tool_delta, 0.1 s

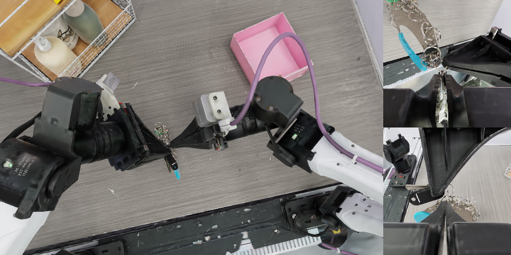R -32 538 70, -96 9 -26, -26 3 97, 3. L -60 524 56, 57 78 26, 69 -63 36, 5. Camera 764, 0 98 18, 100 0 0

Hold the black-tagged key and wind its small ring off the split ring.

R503499501500479499497 L501500498499501500495
